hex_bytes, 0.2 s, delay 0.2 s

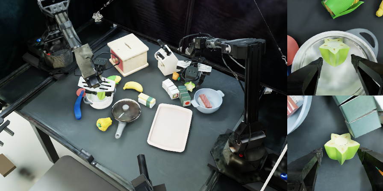R 223 893 865, -5 98 -20, -95 1 30, 56. L -180 877 792, 7 91 40, 98 0 -18, 45. Camera 915, 0 75 67, 100 -1 0

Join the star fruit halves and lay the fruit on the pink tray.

8008008008008008001688008008007F980180644C
